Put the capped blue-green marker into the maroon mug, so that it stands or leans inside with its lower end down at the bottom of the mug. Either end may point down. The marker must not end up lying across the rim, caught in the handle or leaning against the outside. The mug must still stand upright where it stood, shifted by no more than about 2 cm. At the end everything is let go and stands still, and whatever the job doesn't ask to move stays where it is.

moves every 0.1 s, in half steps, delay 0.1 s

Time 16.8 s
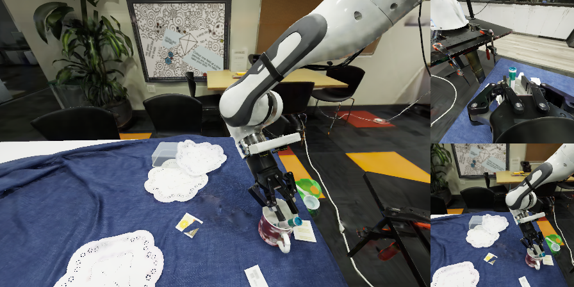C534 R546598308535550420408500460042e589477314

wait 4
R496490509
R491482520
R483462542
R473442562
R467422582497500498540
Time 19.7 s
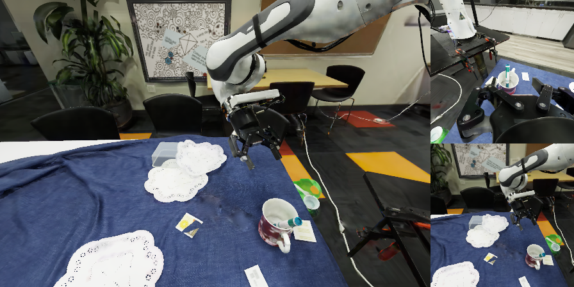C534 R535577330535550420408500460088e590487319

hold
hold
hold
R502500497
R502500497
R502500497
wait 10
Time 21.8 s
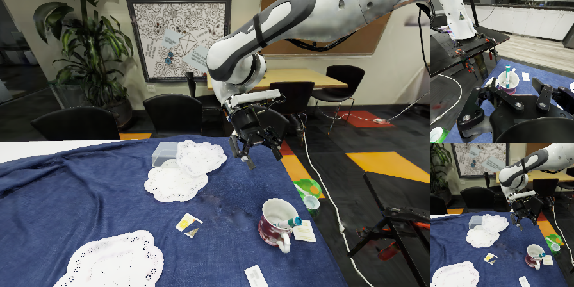C534 R536577330535550420408500460088e590486319

done
